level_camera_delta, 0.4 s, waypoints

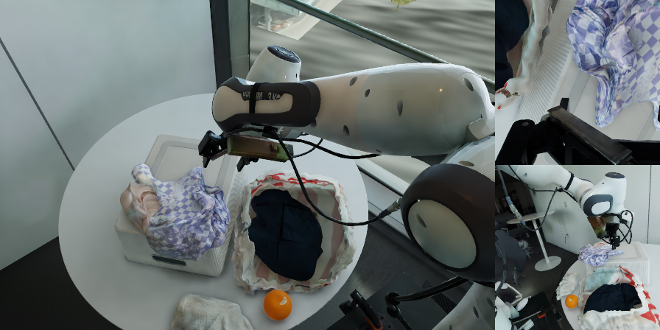R -66 695 591, -38 92 -5, -90 -39 -19, 88. Camera 969, 0 76 65, 100 0 0

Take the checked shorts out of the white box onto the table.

R450505519496493506500
